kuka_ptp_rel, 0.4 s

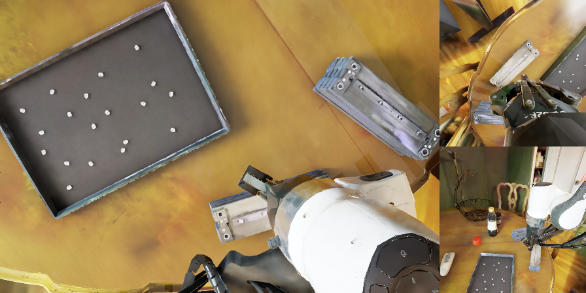R joints -12 17 17 -142 -15 159 47, 472 61 74, 0 0 -100, 49 87 0, 5. Camera 583 223 681, -9 -15 -98, 2 -99 15

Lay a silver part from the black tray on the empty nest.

PTP_REL {A1 1.14, A2 -2.94, A3 -2.57, A4 -3.23, A5 2.57, A6 0.74, A7 13.05}
GRIP(0.0)
